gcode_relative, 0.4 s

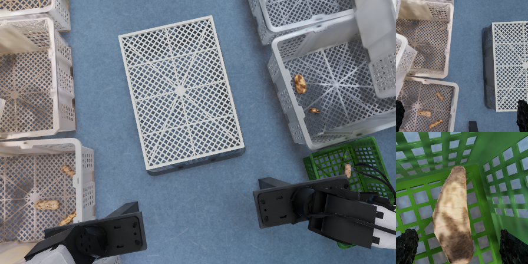R -126 -508 62, -23 -41 -88, -97 17 17, 69. L 267 280 615, 46 2 -89, 1 -100 -2, 94. Camera 143 -17 862, 9 -2 -100, -17 -98 1

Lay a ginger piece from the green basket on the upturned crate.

T1 G91 G1 X-3.0 Y-6.1 Z-13.1 A0.2 B0.1 C0.2 S68.8
